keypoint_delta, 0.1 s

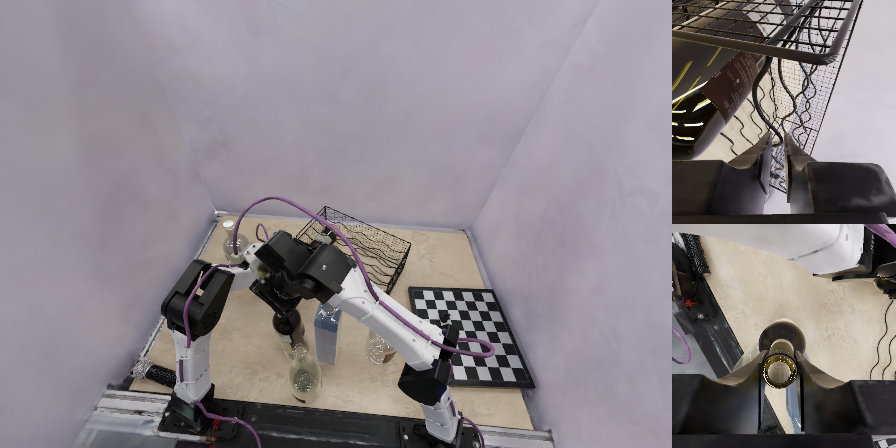R -116 580 302, -53 80 27, 46 0 89, 28. L -36 755 592, 55 43 72, 25 -90 35, 12. Camera 873, 2 72 70, 100 -3 0

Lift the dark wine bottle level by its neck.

R500500500513500525487500475 L486493479496511496503489504
